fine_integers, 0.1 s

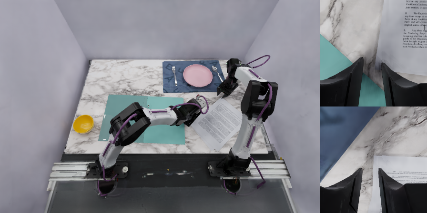R 437 -353 34, 16 -15 -98, -74 -67 -2, 28. L 278 -131 24, 44 -49 -76, -75 -66 -1, 29. Camera -108 44 852, 49 -1 -87, -1 -100 0
43664,-35349,3393,27847,-12472,3202,2820,27774,-13102,2371,24654,-11232,9276,2948

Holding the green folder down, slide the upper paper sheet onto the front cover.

44225,-35518,2836,27653,-12712,3528,2816,28081,-13511,2087,24355,-11170,9453,2992
